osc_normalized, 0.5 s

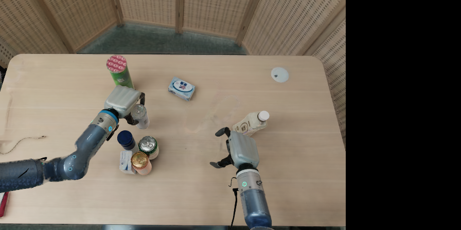R 395 -174 186, 16 74 -66, 98 -21 0, 84, tips -21 77 130, -34 149 139, -38 86 86, -50 82 73, -63 83 57. L 511 73 179, -6 -40 -91, 97 -22 4, 52, tips -2 87 126, 11 136 143, 18 81 83, 34 79 73, 50 86 61. Camera 216 -49 910, 37 1 -93, 3 -100 0

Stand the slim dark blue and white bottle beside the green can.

[0.058, -0.396, 0.005, 0.251, -0.071, -0.698, -0.72, 0.000, 0.000, 0.000, 0.000, 0.000, 0.000, 0.000, 0.000, 0.000, 0.000, 0.000, 0.000, 0.000, 0.000, 0.000, -0.230, -0.547, -0.208, -0.004, 0.064, -0.351, 0.92, 0.000, 0.000, 0.000, 0.000, 0.000, 0.000, 0.000, 0.000, 0.000, 0.000, 0.000, 0.000, 0.000, 0.000, 0.000]
